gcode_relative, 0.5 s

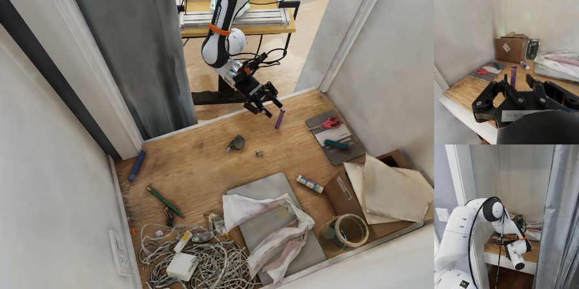R 620 112 96, 72 67 -20, 68 -73 0, 55. Camera 1199 -128 993, -45 2 -89, 6 100 0

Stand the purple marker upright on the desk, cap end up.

G91 G1 X-24.5 Y-23.3 Z21.6 A0.0 B0.0 C0.0 S55.1
